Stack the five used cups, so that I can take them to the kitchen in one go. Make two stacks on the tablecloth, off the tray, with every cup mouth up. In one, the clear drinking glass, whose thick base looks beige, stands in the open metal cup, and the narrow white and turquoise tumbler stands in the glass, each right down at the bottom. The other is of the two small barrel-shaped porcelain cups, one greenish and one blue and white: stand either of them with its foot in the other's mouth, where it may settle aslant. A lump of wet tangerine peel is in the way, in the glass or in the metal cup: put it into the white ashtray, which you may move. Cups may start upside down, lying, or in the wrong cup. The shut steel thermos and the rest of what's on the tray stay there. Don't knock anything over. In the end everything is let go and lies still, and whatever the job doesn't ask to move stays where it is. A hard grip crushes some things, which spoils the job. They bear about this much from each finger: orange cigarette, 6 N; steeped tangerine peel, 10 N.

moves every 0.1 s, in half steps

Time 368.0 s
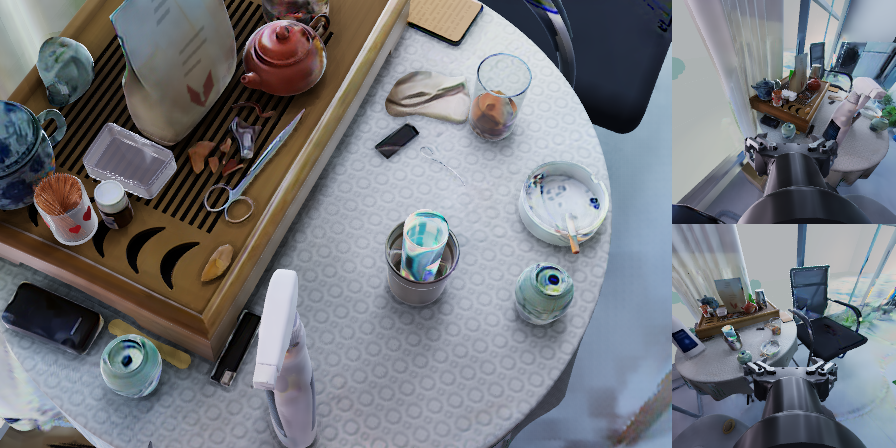C562 R600672346450558565580502560102e638639208 L453673293495558581600499507101e478601149

R491506496504498502475 L499504503504502500476
R482510492506496506475 L499508505509504499476
R467526482510494513481e505466472 L496522509515506498482
R452534477517490518495e510458469 L494530513521508500495
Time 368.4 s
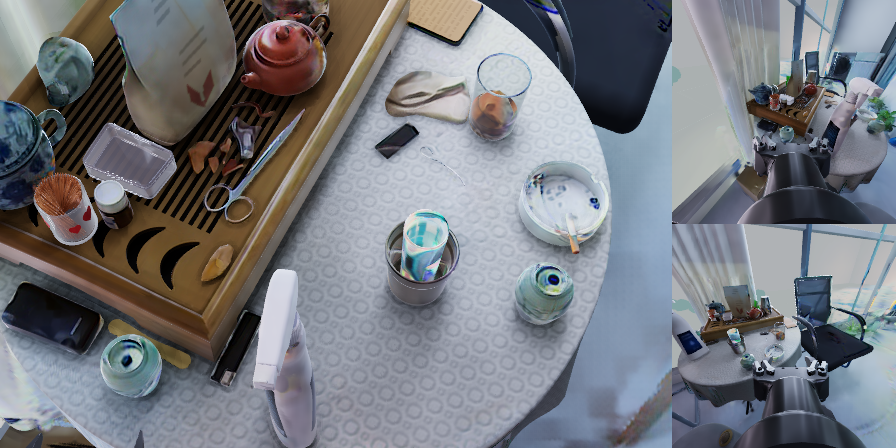C562 R595673345444548567577502564077e637637206 L454674295499550587600498502078e477604150

R446548466515488519500 L491540512522510499500
R445546469516488521500 L489542513524510498500
R457538477512492516500e517484497 L489536509520508498500
R457538477512492516500e534484508 L491538508520508498500
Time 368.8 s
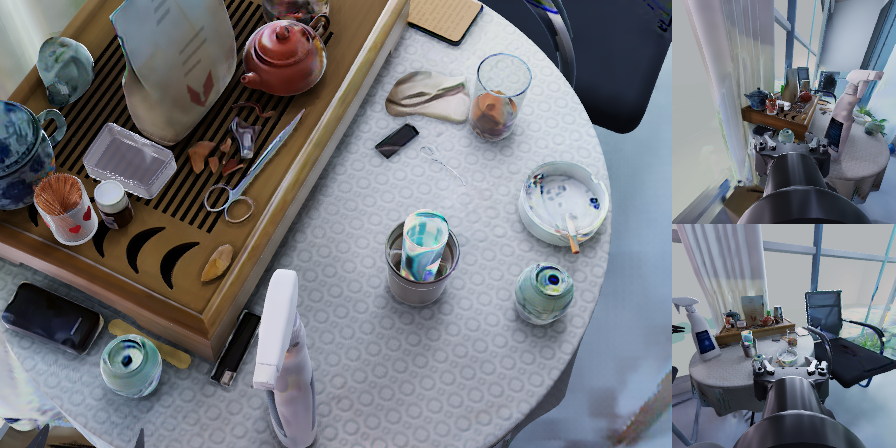C562 R584680340433532568572503569077e637634203 L453680299507534594600497494078e474612153

R448540470517488518500 L492536514525510499500
R457540474512492516500 L491538508518506499500
R455540478512492516500e524512526 L490540506518506499500
R453534479516490516500e540514537 L493534511522510499500
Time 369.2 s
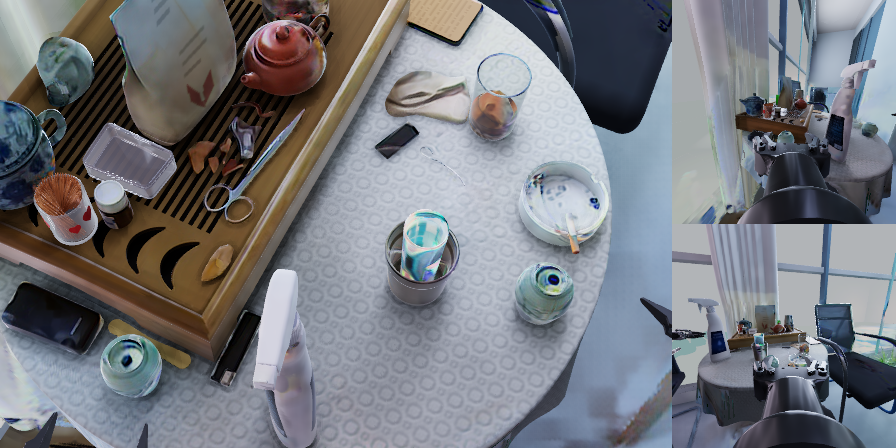C562 R575685335426515566566502575077e640635206 L452685302514517598599498486078e472623159

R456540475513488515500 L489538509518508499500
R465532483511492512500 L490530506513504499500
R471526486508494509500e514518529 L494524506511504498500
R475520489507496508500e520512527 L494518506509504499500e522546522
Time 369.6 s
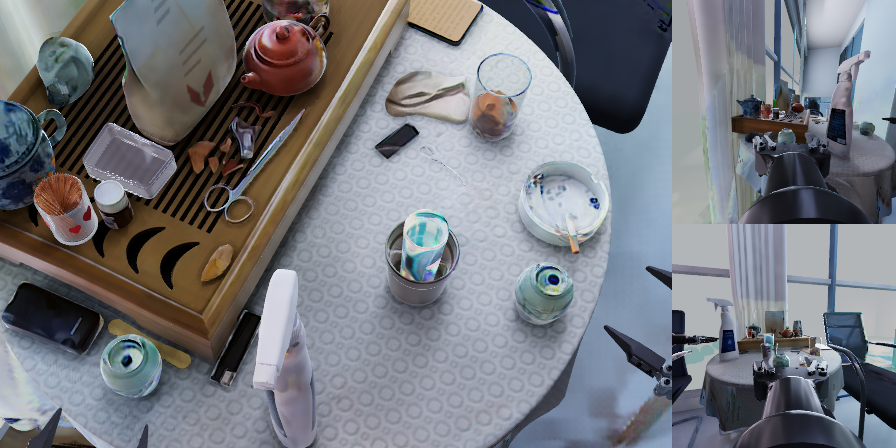C562 R568690332422503562562501578077e642639212 L452690303519507598598499481078e472632165

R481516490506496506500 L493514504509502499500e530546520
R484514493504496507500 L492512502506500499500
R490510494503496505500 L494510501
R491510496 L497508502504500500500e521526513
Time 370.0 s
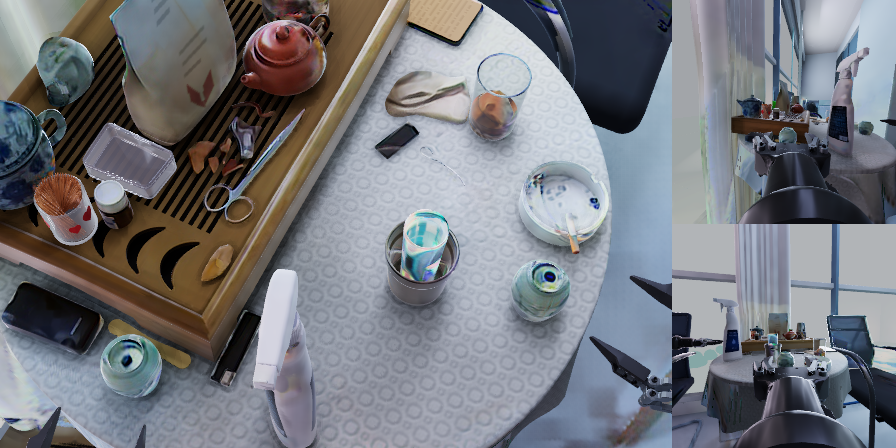C562 R565692331420498560560501580077e643642215 L451692304520503598598500480078e475638168

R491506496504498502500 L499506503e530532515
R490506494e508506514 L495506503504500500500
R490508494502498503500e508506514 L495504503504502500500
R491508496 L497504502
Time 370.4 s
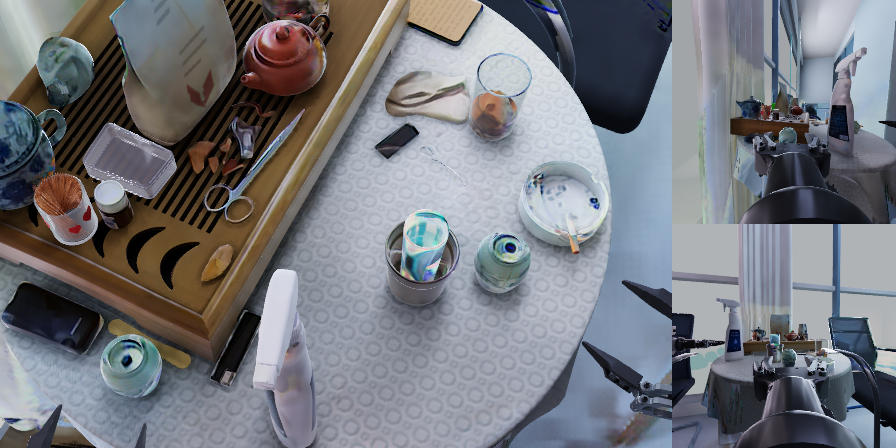C562 R563693330420495559559500580077e643643216 L451693305521500598598500479078e478642170

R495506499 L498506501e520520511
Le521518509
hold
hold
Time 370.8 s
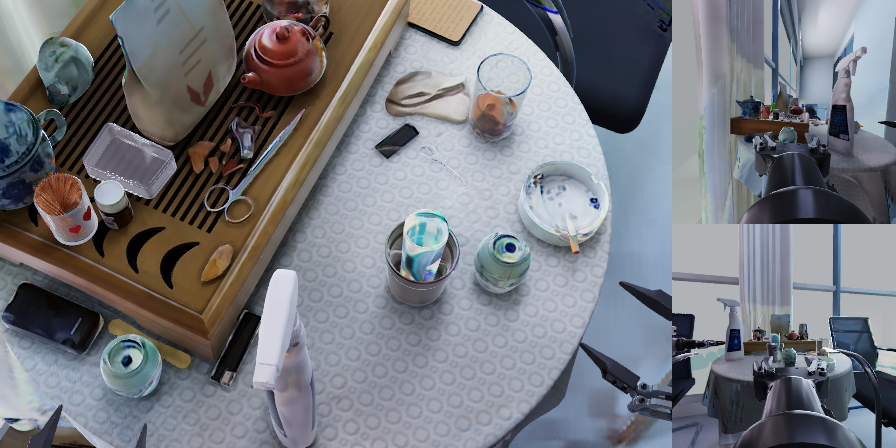C562 R563694330420495559559500581077e643643217 L451693305521500598598500479078e481644171

hold
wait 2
R486502508499504498500
R474504515498510497500
R457500529495518496500
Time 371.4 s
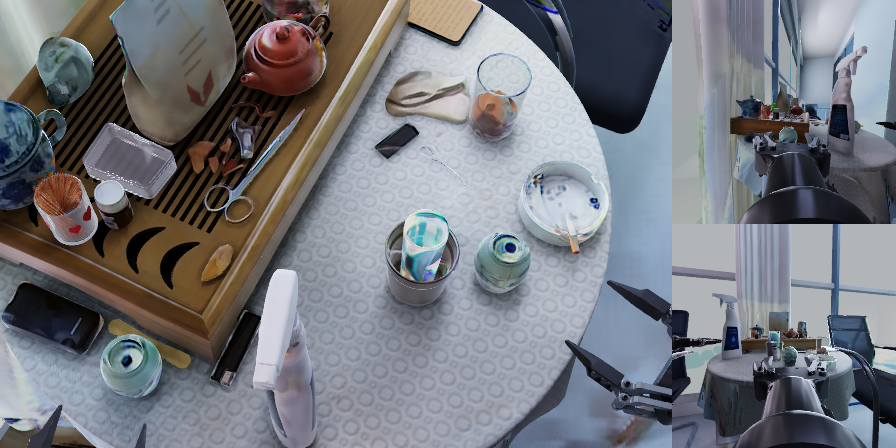C562 R559696332422499563563500578077e639644215 L451693305521500598598500479078e481644171

R443502537494524494500e457510481 Le526518508
R456494528496518498500e490504499 Le529520511
R458498524496512498500 L502508515
R455510535496514493500 L507520528
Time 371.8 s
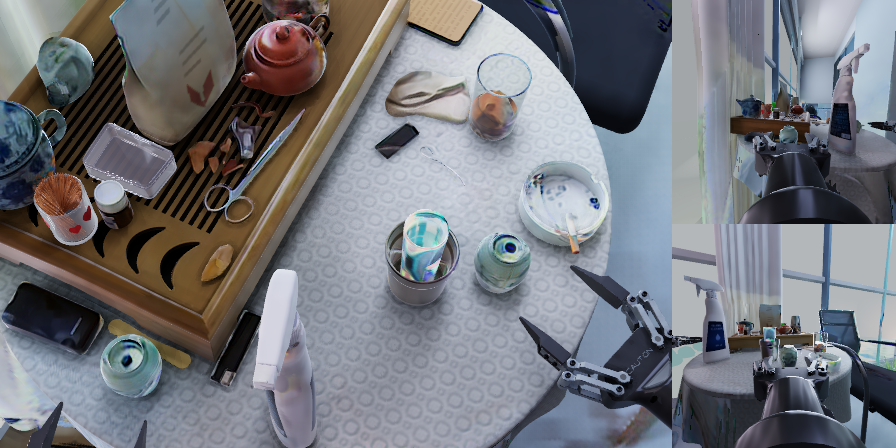C562 R550698338431504572572500569077e633647214 L451694307521500598598500479078e484647173

R452508541499510498500e491530533 L514530545
R464512542e523532556 L515536554
R474520531 L515528551e521540545
R500500500 L500500500
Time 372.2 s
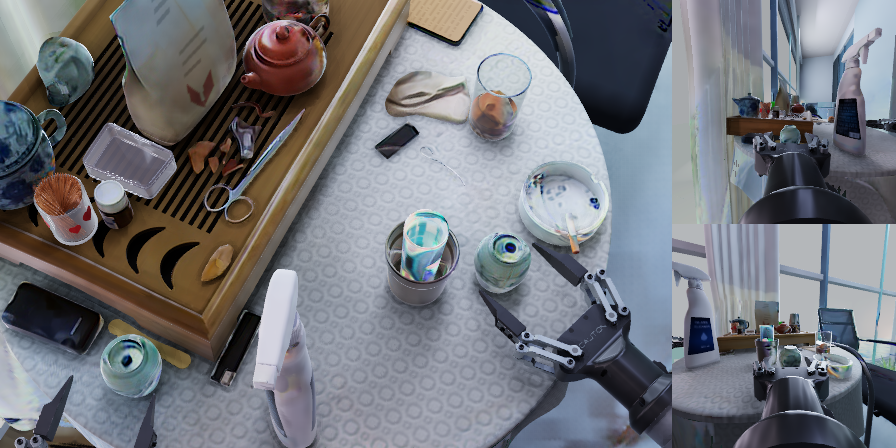C562 R543699344433504574574500567077e632652220 L451695312521500598598503479078e483650177

R500500500 L500500500500500500500
R499502503 L502512499
R497500506 L500504496
R501502502 L501500495
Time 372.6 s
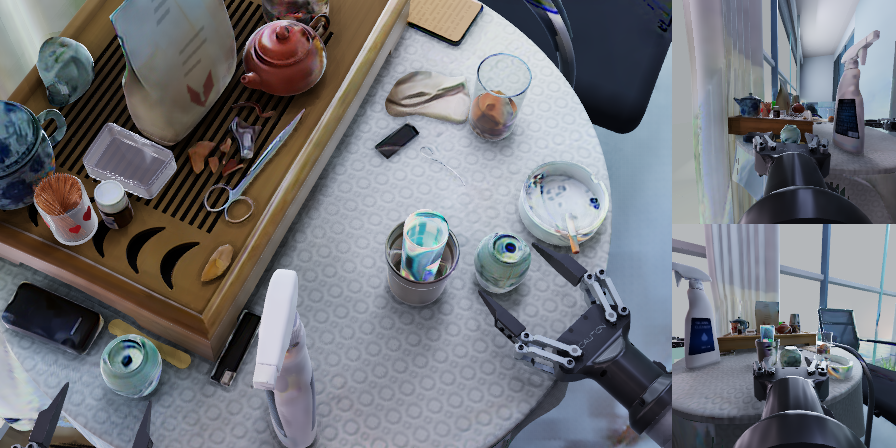C562 R543699344433504574574499567077e632652220 L451696311521501598598502479078e482649176

hold
hold
hold
hold
hold
